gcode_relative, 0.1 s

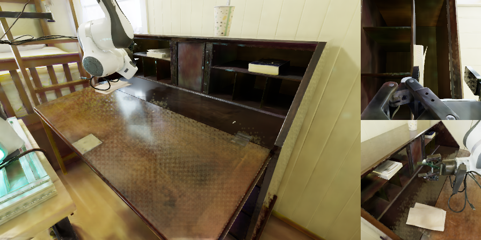R 598 124 169, 85 53 0, 0 0 100, 61. Camera 67 -669 284, 65 60 -47, 68 -73 0

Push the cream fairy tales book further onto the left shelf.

M2
